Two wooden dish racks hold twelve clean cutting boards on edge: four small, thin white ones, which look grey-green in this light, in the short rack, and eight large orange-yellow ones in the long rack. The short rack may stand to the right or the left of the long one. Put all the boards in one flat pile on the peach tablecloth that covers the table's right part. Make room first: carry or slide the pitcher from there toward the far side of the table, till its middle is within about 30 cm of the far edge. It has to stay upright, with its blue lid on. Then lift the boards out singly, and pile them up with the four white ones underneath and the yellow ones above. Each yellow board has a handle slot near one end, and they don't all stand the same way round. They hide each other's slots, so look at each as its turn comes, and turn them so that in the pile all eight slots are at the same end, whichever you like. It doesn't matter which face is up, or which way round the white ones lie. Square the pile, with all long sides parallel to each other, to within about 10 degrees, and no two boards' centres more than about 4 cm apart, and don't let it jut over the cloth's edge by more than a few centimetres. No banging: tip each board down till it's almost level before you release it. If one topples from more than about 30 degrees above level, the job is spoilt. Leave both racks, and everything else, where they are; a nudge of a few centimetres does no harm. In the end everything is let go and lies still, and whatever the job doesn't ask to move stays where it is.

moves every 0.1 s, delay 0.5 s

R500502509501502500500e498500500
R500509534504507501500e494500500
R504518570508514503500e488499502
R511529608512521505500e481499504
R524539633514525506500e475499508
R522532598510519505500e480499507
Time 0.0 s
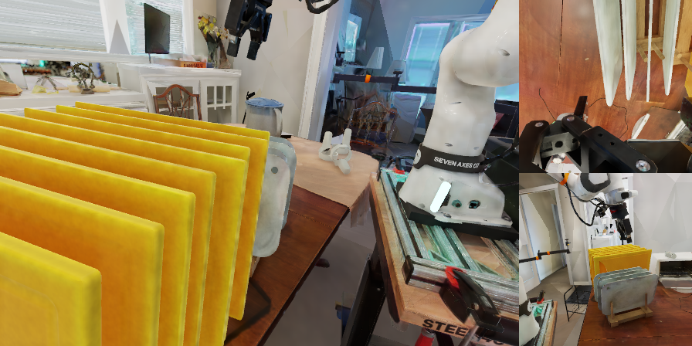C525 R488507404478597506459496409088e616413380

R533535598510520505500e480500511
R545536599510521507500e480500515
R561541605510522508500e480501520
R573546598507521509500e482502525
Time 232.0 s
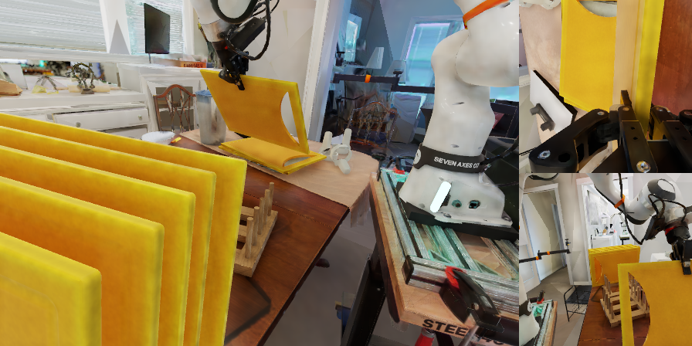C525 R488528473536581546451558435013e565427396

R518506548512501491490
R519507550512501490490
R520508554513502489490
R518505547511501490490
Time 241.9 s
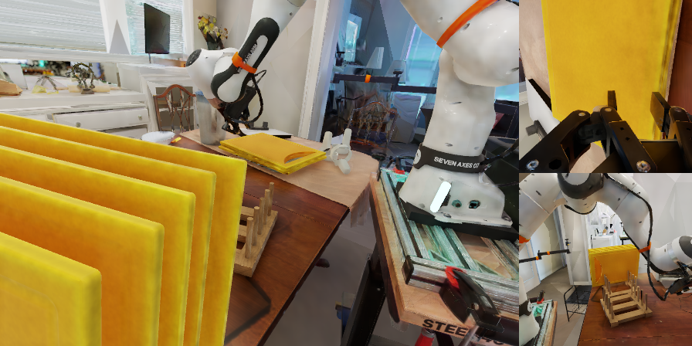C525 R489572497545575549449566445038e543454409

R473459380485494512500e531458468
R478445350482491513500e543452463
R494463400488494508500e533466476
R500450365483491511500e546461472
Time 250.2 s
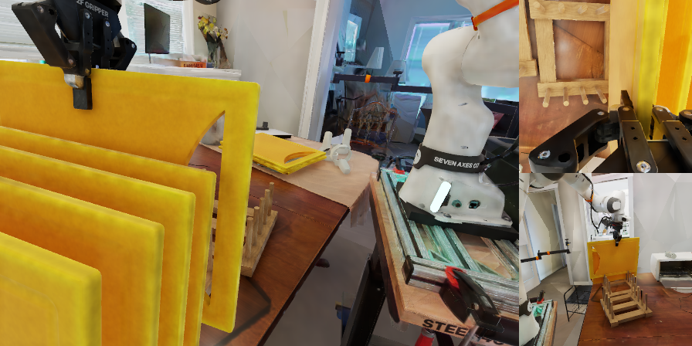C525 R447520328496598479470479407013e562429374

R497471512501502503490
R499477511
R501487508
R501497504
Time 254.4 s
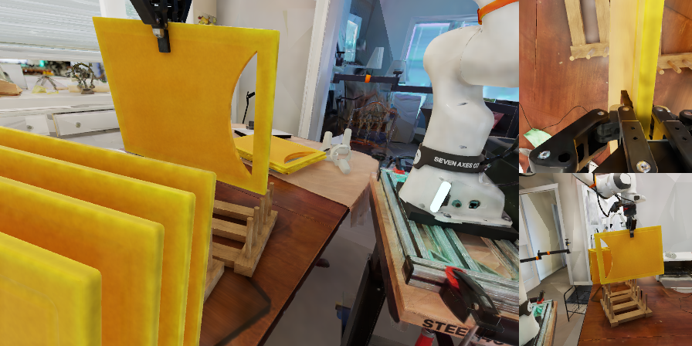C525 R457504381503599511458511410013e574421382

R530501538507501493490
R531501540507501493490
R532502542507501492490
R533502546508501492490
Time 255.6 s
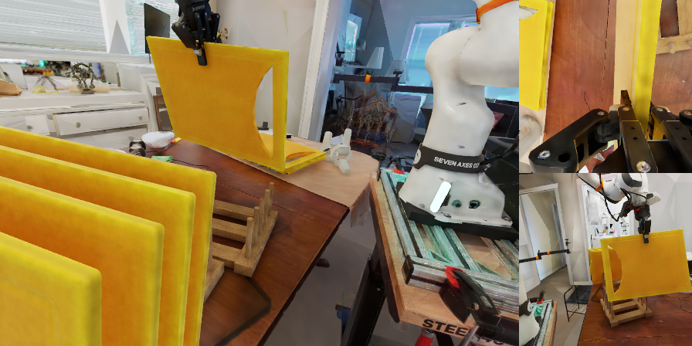C525 R468509416514595529452532418013e575420386

R524507538506500493490
R523508540506500493490
R522510542507500493490
R522511546507499492490
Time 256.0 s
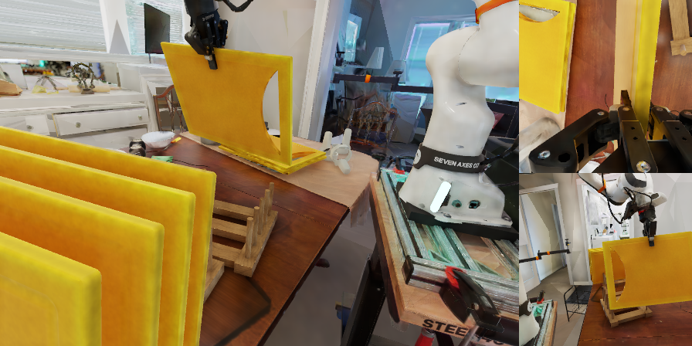C525 R472511425518593532450537422013e575420388

R519510539506499493490
R520511541506499493490
R520511542506499492490
R522511547507500492490
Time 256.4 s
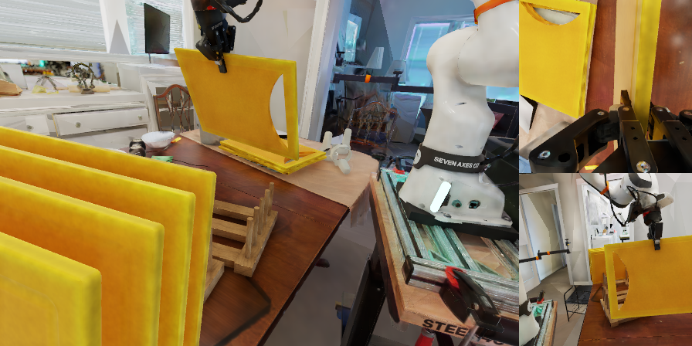C525 R477513438524590537449544426013e575421389

R520509539506499492490
R520509541506499492490
R521509543506499491490
R522510547507500491490
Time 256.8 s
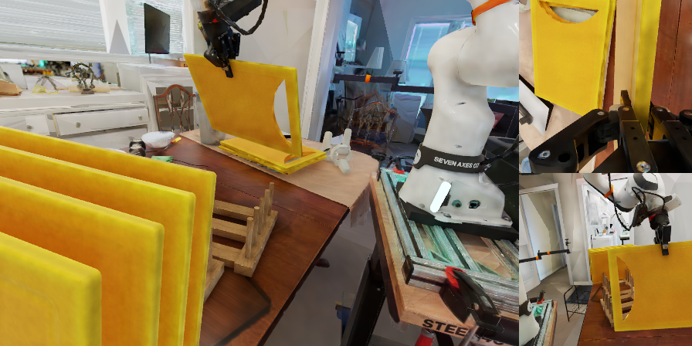C525 R480516447527588540448548429013e573422391

R519507540506499492490
R519508542506500491490
R519508544506500491490
R519508548507500490490
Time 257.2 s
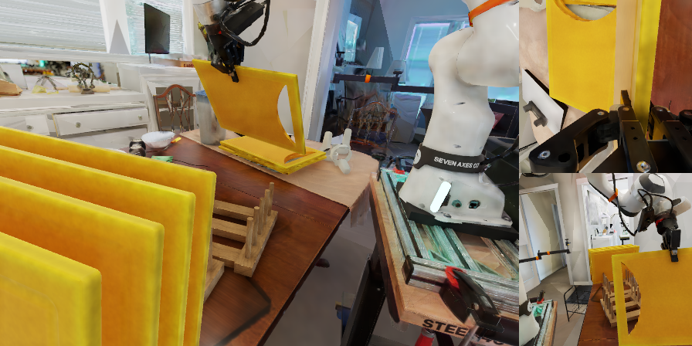C525 R484520458531584544448554433013e570423393

R517506542506500491490
R518507544507500490490
R518508545507500490490
R519509549507500489490
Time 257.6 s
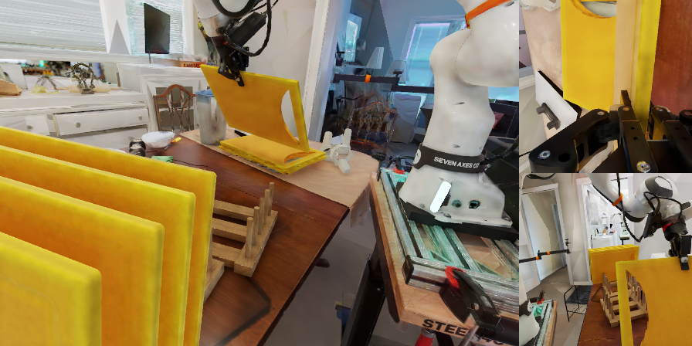C525 R488524470536581547449559438013e567426395

R517506542506500490490
R519508544507501490490
R519509545507501489490
R521510549508501488490
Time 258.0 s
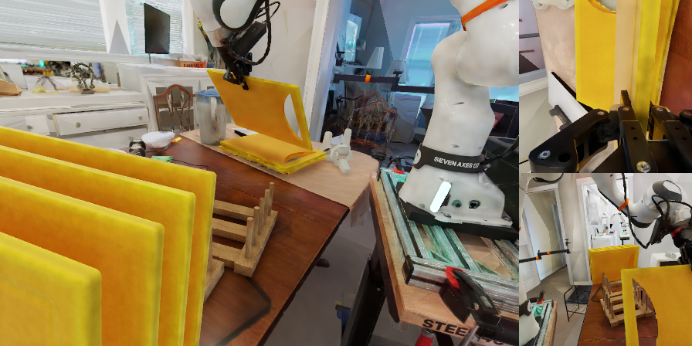C525 R491527480539578549449563441013e563428397

R519508542507501489490
R519511542508501488490
R520515542509501488490
R521518545510501486490
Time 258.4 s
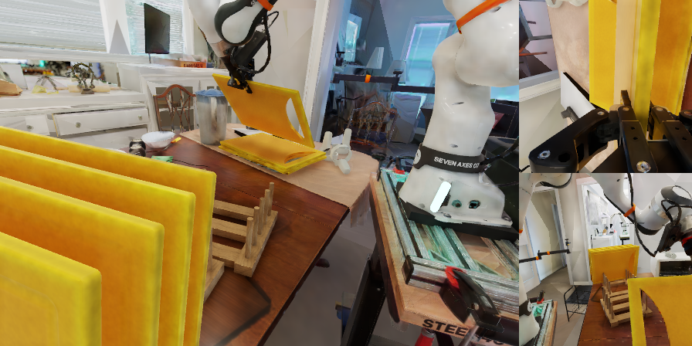C525 R494532492544573552451568446013e558433400

R519514539508501488490
R519521531510501486490
R518528524511500485490
R518534519513499483490
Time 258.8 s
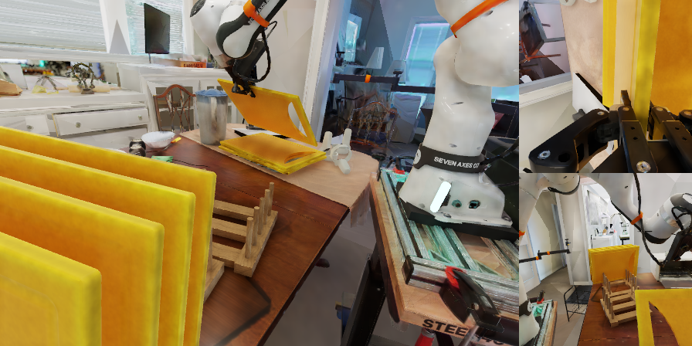C525 R498537502549568555453574451013e553439403

R516526515511499484490
R514527513512499484490
R513525512512500484490
R513522512512500484490
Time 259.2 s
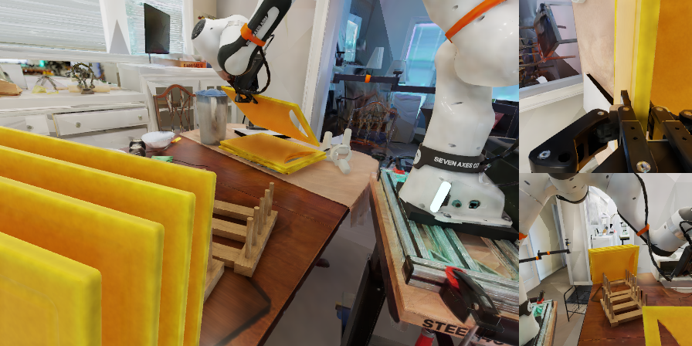C525 R500544509553561558456579457013e548446406

R515516511511501485490
R517513510510502486490
R518510509509502487490
R518508508508502488490
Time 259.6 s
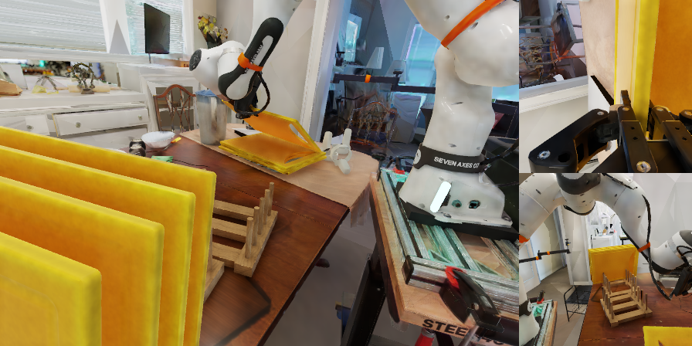C525 R501558511557552564463586463013e541457406

R519507507507502489490
R520506506506503489490
R520505505505503490490
R521506505504503490490
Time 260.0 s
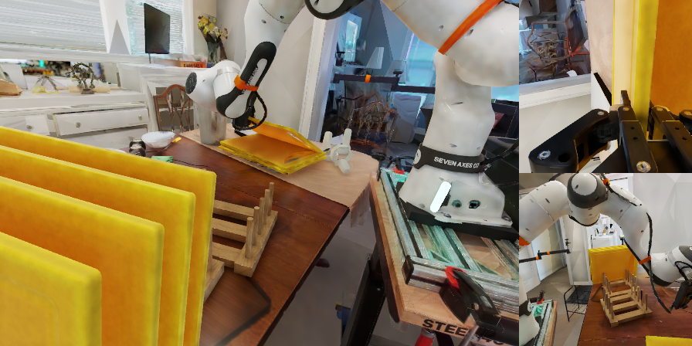C525 R500565512559545567469590468013e537465406

R522507504503503491490
R522508504503503491490
R523508503502503491490
R523506503502503491490
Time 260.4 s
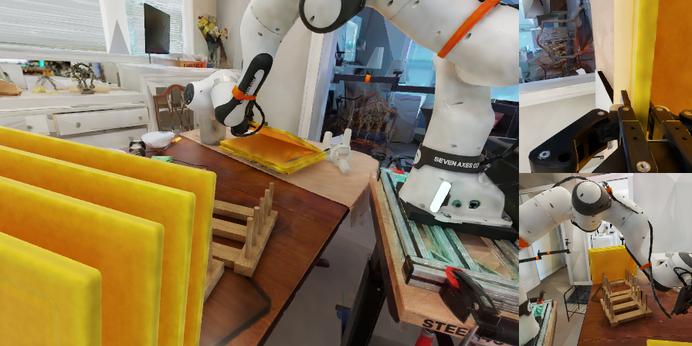C525 R499568512560540569471592472013e535470406

R524505503501503491490
R524503503501503492490
R524503503501503492490
R524502503501503492490
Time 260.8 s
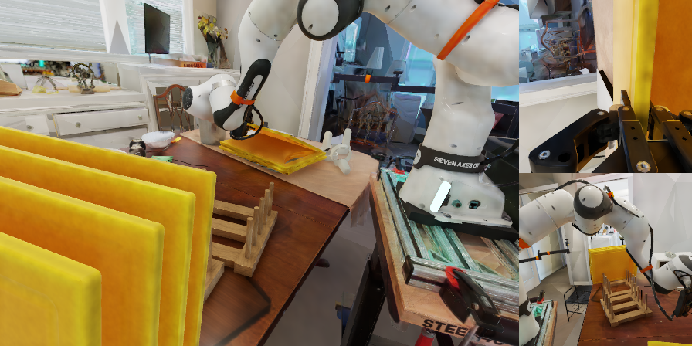C525 R498570513561538570472593474013e534474406

R524502503501503492490
R523502502501503492490
R517500502500502494490
R511498501500501496490
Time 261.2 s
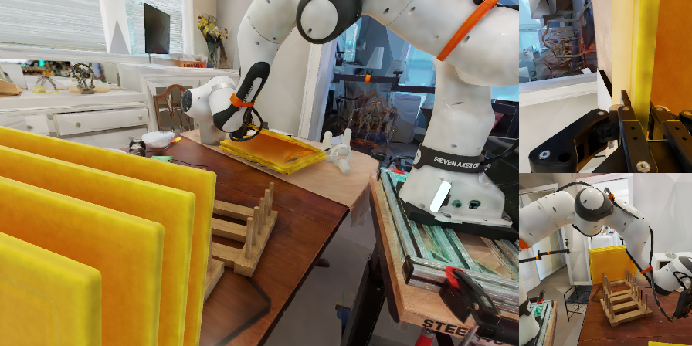C525 R498570513561537570473593475013e533475406

R505496500
R501495499
R499494498
R498494498
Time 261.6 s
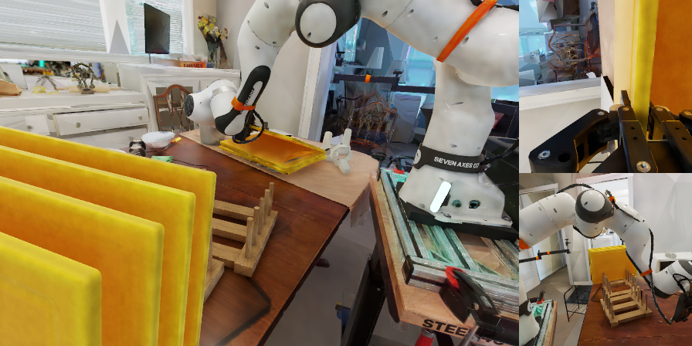C525 R503572513564533569477594477013e533476406

R498494498
R498494498
R498494498
R499495498
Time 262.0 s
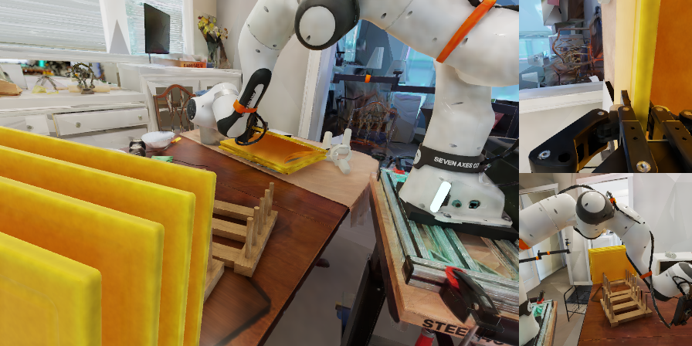C525 R505573514565532569478595477013e533477406

R500496498
R501498498
R502499498
R502500499
R502500500
hold
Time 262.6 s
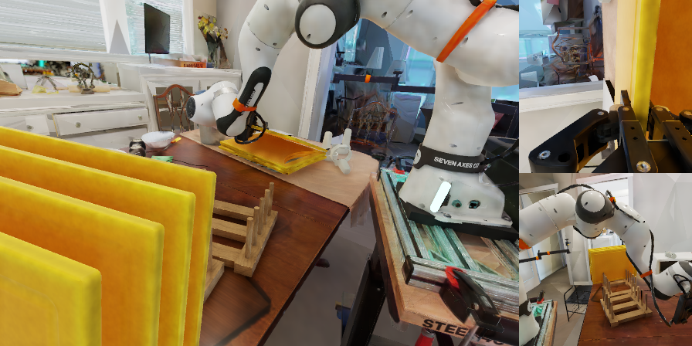C525 R504571514565532569478595476013e533476406

hold
hold
hold
hold
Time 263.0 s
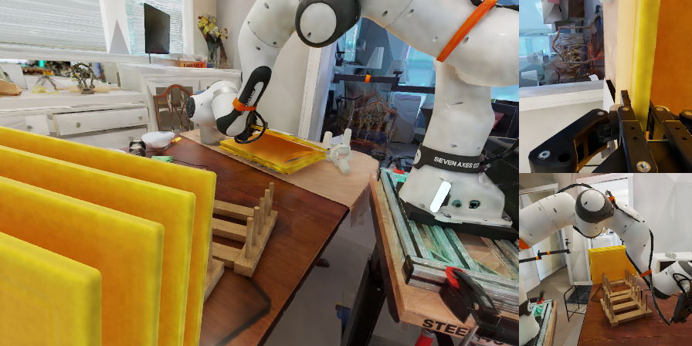C525 R504571513565532569479595476013e533476406

R500500501500500501525
R500500501500500501525
R500500501500500501525
R498506499499500502516
R498510498498500502506
R498510498
R498510498
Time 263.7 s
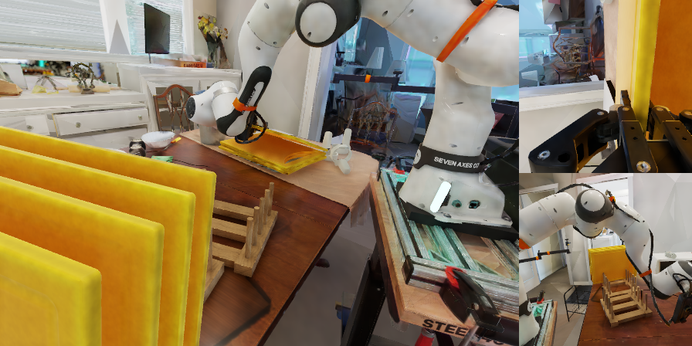C525 R504570513565531569480595477017e533476406

R498510498
R498510499
R498508499
R499506500
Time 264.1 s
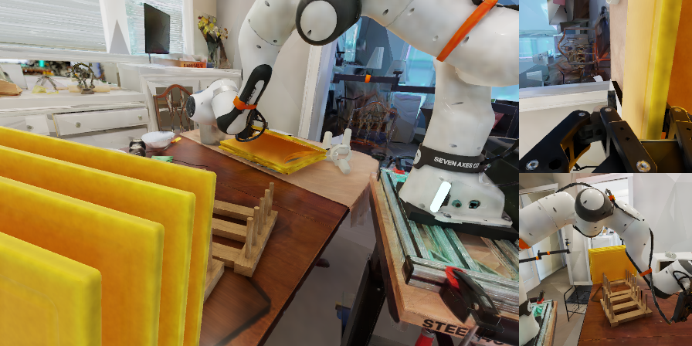C525 R505568514566530569481595477038e533475406

R499504501
R497518500496500505500
R496532498492500508500
R496531499492500508500
R497533498491500509500
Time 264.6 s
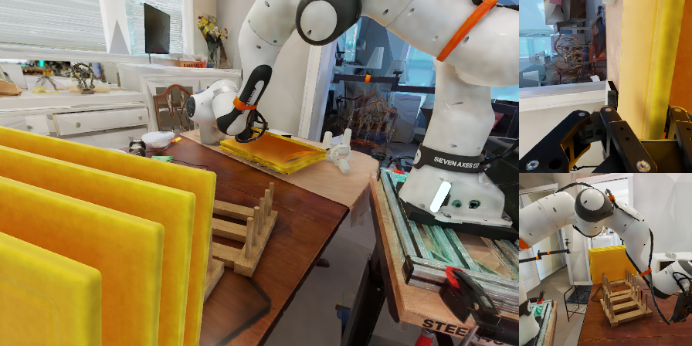C525 R504570513565532569479595476038e533475406

R497534498489500510500
R492528492491501508500
R489520487493501506500
R484510482495501504500
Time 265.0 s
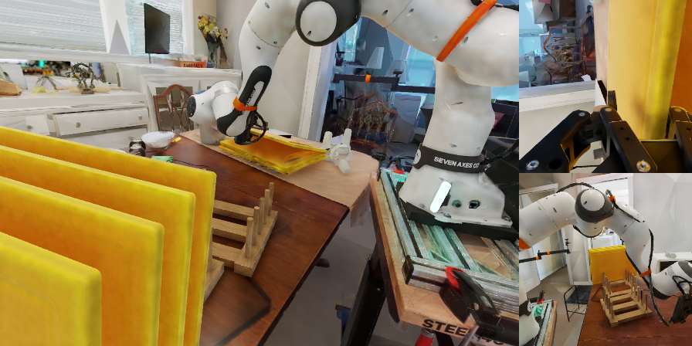C525 R503575512564537568475593472038e534476407

R478505479495500504500
R475488477492500507500
R474471476488500511500
R477446477483500514500
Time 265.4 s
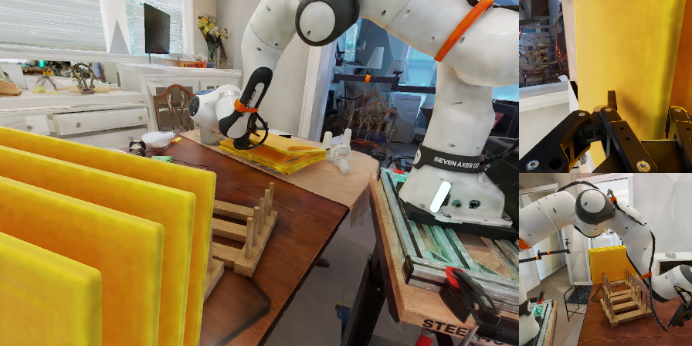C525 R502585510560549563467587464038e534476409

R482428478479499517500
R493442484482499513500
R503468486486499509500
R508496487491499504500
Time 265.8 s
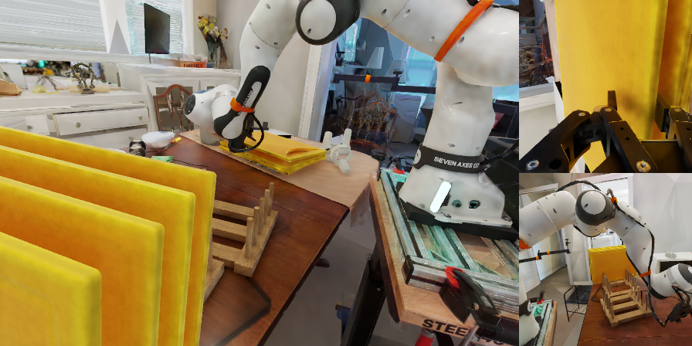C525 R495586504557556561461583460038e536472409

R507514487494499502500
R504519489495498501500
R502516492496499501500
R501510496497499501500
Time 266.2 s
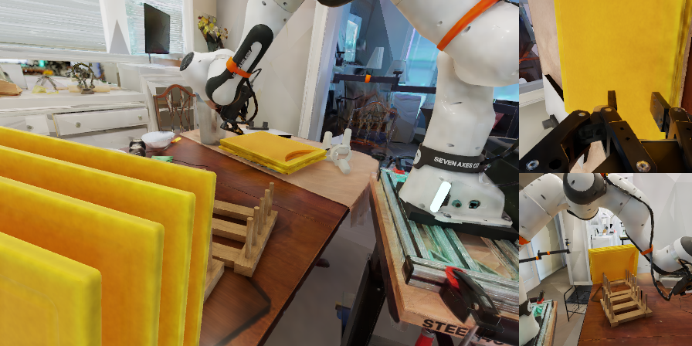C525 R489565502548570552451571450038e541459409

R500504500
R499500502
R499498502
R499498501
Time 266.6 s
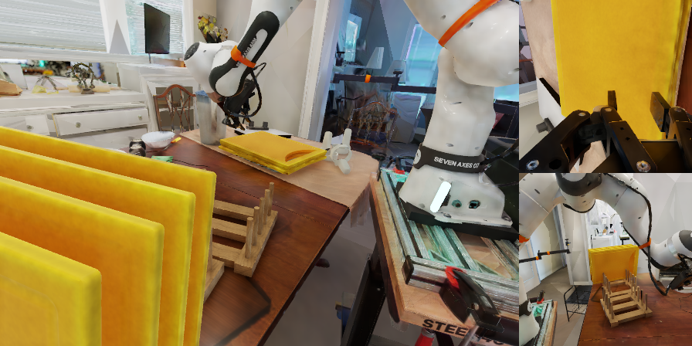C525 R491567499547573550451569447038e543454409

R499498500
R499498500
R499498500
hold
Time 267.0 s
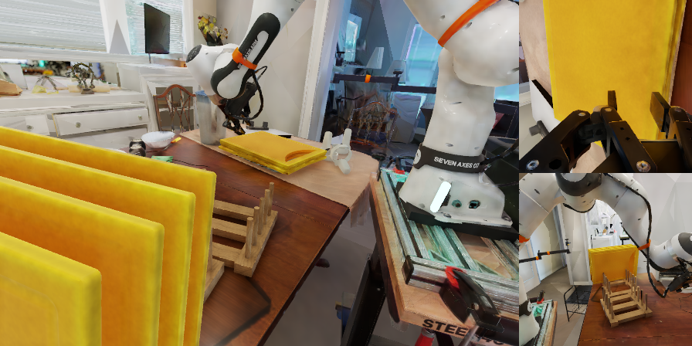C525 R491569499546574549450567446038e544454410

hold
R490497487499500502500e500497495
R466489450495498507500e503486483
R434475393488495515500e510469466
R443475404490495512500e510471468
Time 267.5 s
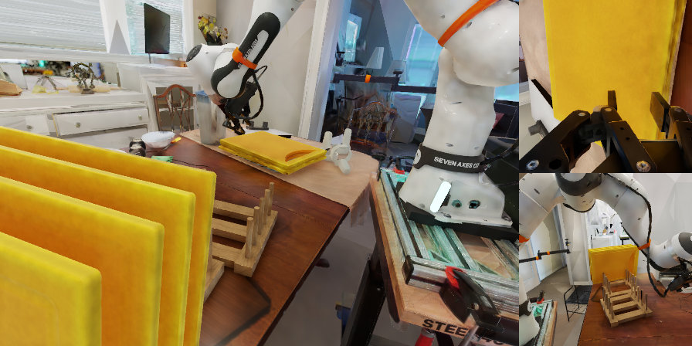C525 R491568499546574549450567445038e544454410

R433458355486492516500e521457454
R463469395490495510500e518466467
R459454341483493515500e532455456
R480466384488497510500e527465469
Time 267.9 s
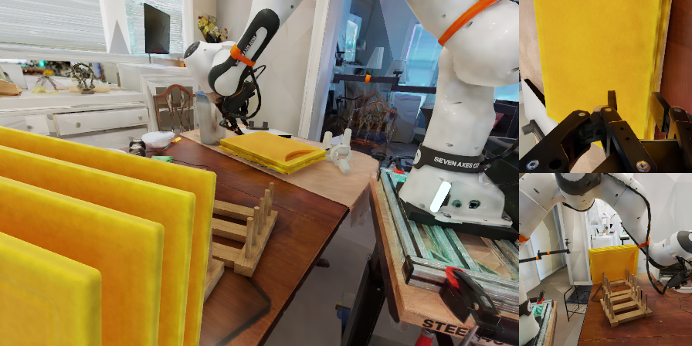C525 R482567489540580545446560441038e545451407

R480446324481493514500e543455459
R495460372486495510500e535466471
R507439319480491512500e553457465
R515457373486495508500e542468477
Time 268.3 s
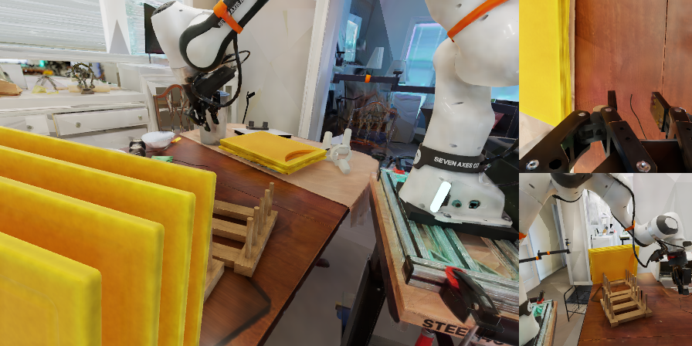C525 R461557453524590537445544429038e548443397

R534439331481492509500e558464475
R532459386487495506500e544474484
R553446356483492507500e557471485
R543465406488496504500e542480492
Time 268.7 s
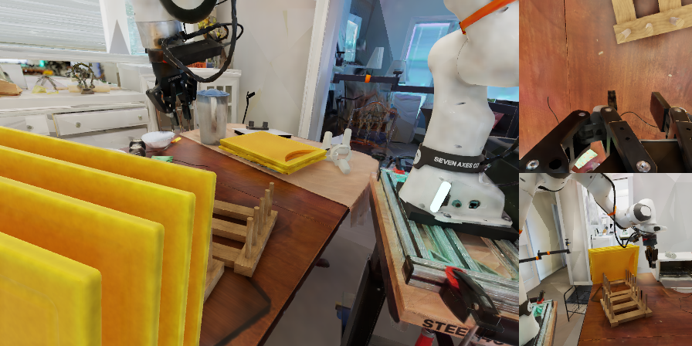C525 R451540399507598518449519416038e559431385

R560457389485494504500e550479494
R567457395486494503500e551482497
R561465414488495502500e544485500
R542480451493498501500e530490502
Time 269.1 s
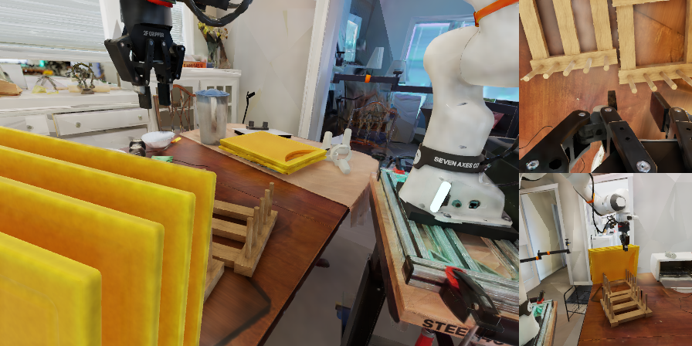C525 R457522352497600499459498409038e572423378

R521496486497502500500
R505506505499504499500
R499511508500505499500
R498510506500504499500
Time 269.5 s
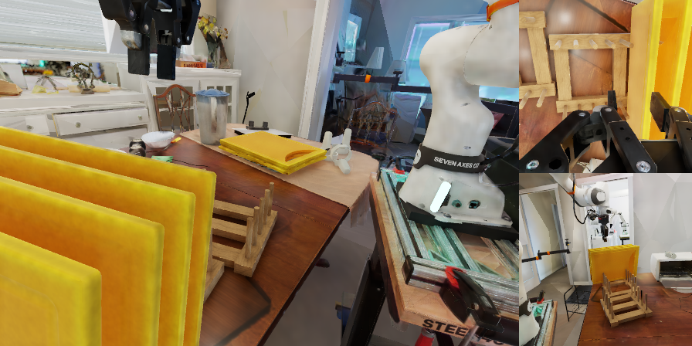C525 R474507315494598483470482406038e584417376

R499508504500504499500
R499506502500504499500
R499504500
R500502497
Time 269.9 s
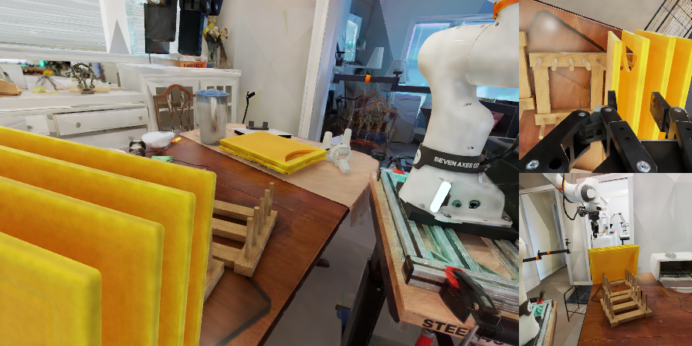C525 R480504311493598480472479406038e590415376

R500501497
R499501497
R499501499
hold
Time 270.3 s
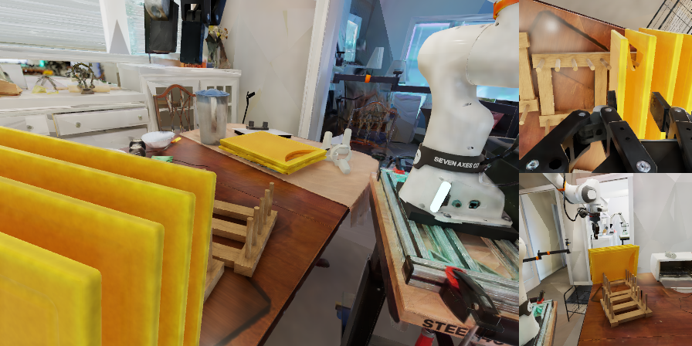C525 R480505312494598480469479407038e590415376

hold
hold
hold
hold
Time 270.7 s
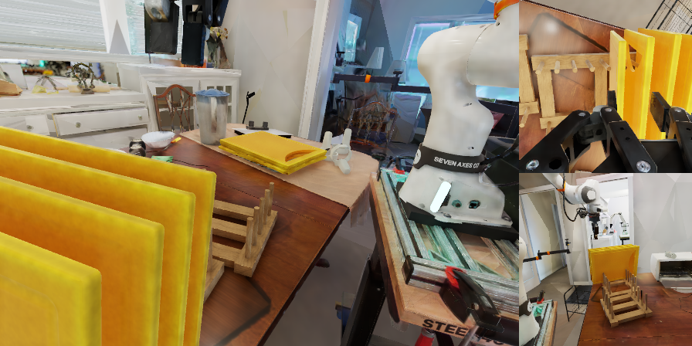C525 R480506312493598480468479408038e590416376

hold
R486503503
R473506505
R462510508
R455512509
R452514509501497500500
R451515509500497500500
R452515508500496500500
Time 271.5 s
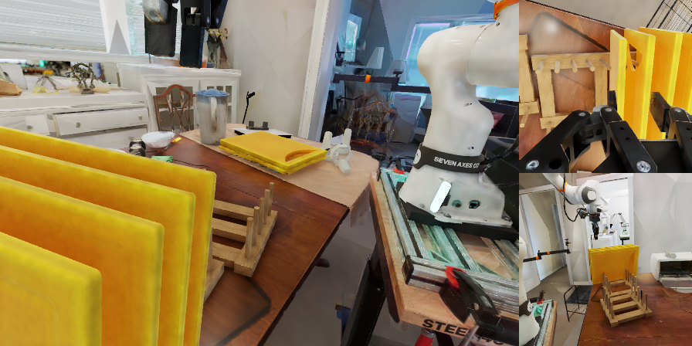C525 R478506312493598480467479408038e588416375

R453515508500496500500
R454518507500497499500
R455521507499497499500
R458522506499497499500
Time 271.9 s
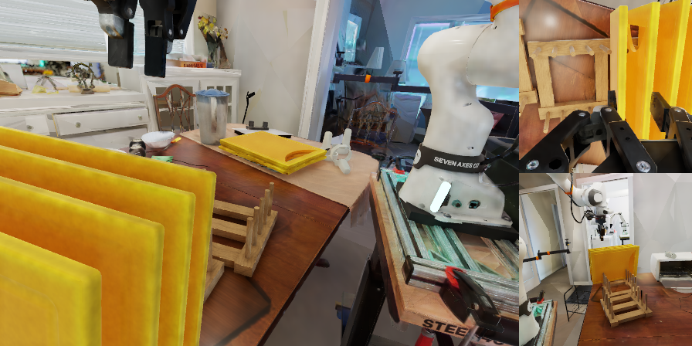C525 R466510315492598481466479408038e579420373

R466530502499497498500
R474536498499497498500
R481535496499497499500
R487538493499497500500
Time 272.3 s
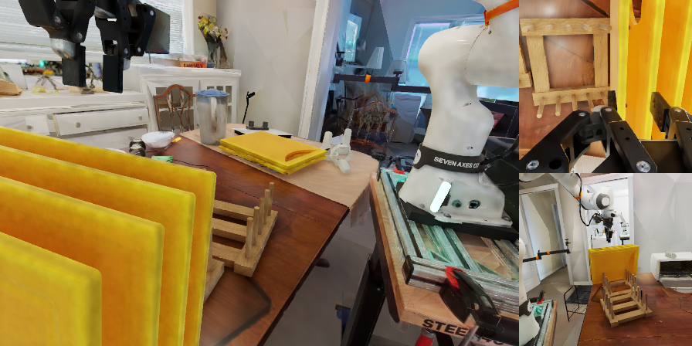C525 R453516318491598482466480408038e569425370

R491540491498497500500
R495536490498497500500
R497531490498497500500
R498521492498497500500
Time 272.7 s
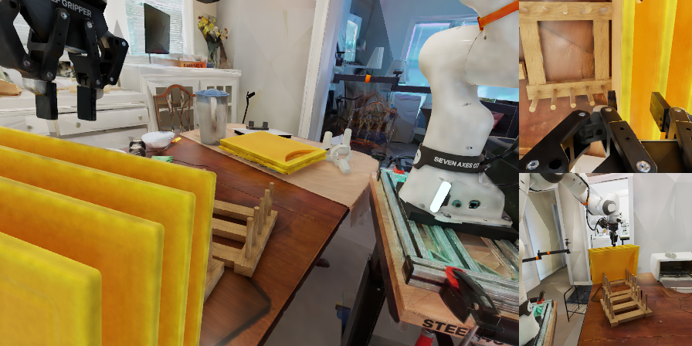C525 R446525318493598482466481408038e561431368

R499513494498497500500
R499504496498497500500
R500501496498497500500
R500501496498497500462
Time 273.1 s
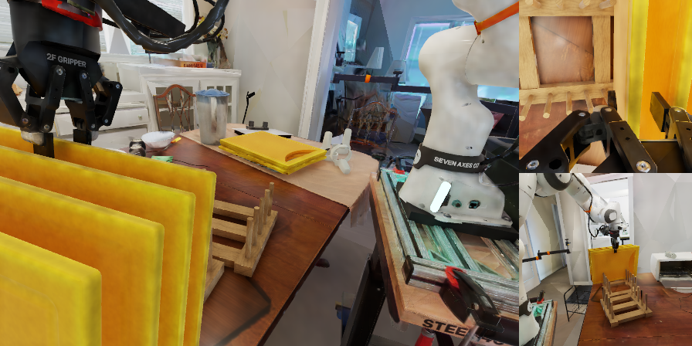C525 R443537317493598483466481408038e556436366

R500501496498497500462
R500501496498497499464
R500502497498498499475
R500501498499499499485
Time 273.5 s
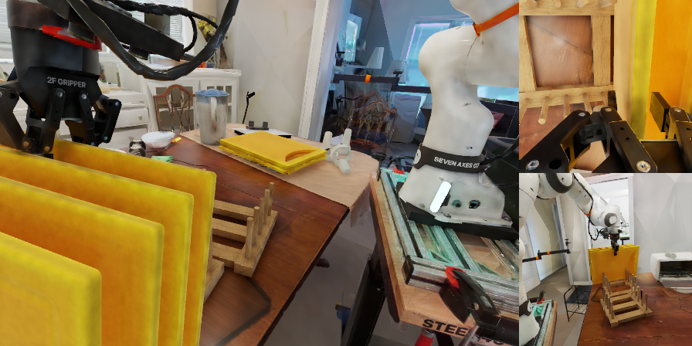C525 R443541316492598483467481408038e555437365

R500500499499499500488
R500500499499499500488
R500500499499499500488
hold
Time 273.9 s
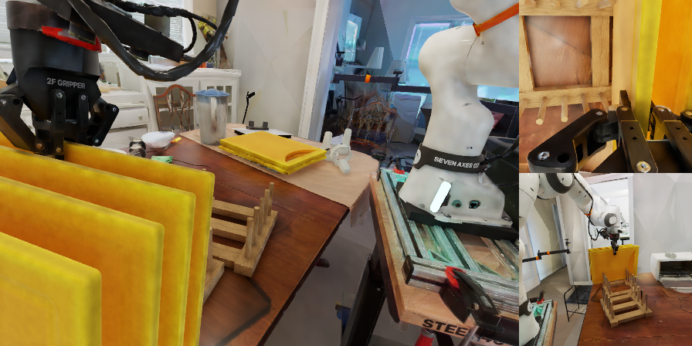C525 R443541315493598482468480407012e555438365

hold
hold
hold
R500495500
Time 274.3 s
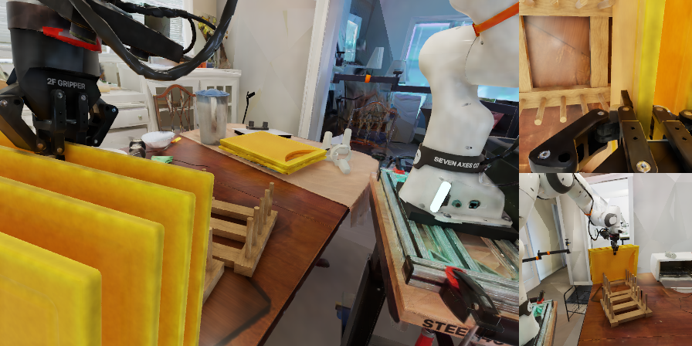C525 R443541315493598481469480407013e555438365

R500491502
R502470506
R503450510
R505427514
R504429514
R506414517
R507430515
R509426517
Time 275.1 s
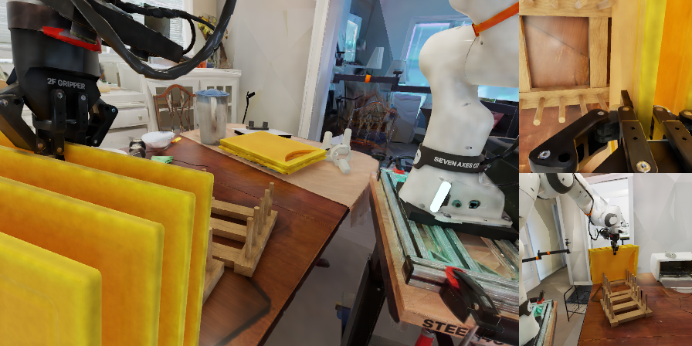C525 R443541315493598480469479407013e555437365

R510421519
R509433518
R507446516
R506460514
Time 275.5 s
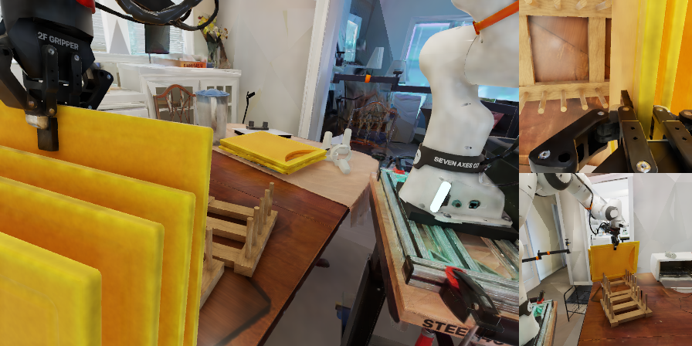C525 R443527317494598479470479407013e557434367

R506470512502502501490
R505473511502502501490
R505473511502502501490
R504474511502502501490
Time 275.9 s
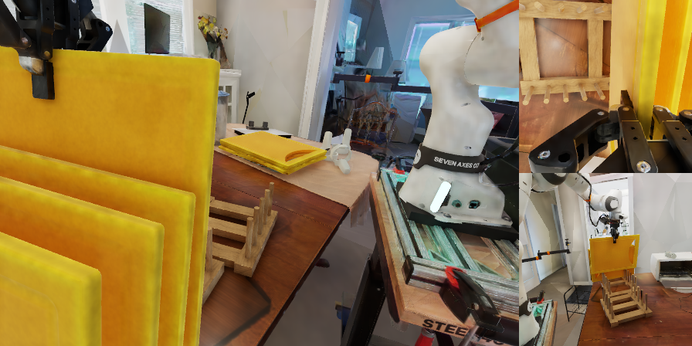C525 R444515319494598479470478407013e560431369

R503479509
R502487505
R501497501
R500504498
